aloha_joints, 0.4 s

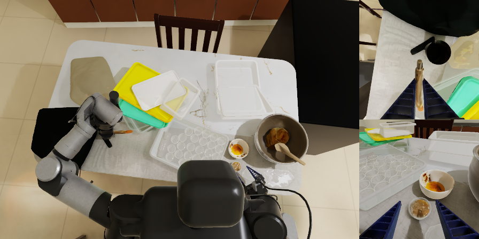R joints 59 -25 -7 -121 46 -39 -29, 175 -266 86, 86 40 -31, 42 -91 0, 65. L joints -57 78 -41 -102 78 104 -45, 360 378 184, -4 28 -96, 99 12 0, 14. Camera 65 44 1204, 32 -1 -95, -2 -100 0
[-1.002, 1.354, -0.710, -1.788, 1.359, 1.821, -0.778, 0.13, 1.037, -0.429, -0.130, -2.118, 0.804, -0.675, -0.499, 0.63]

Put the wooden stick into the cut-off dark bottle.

[-1.210, 1.368, -0.929, -1.815, 1.151, 1.815, -0.448, 0.00, 1.037, -0.429, -0.130, -2.118, 0.804, -0.675, -0.499, 0.64]
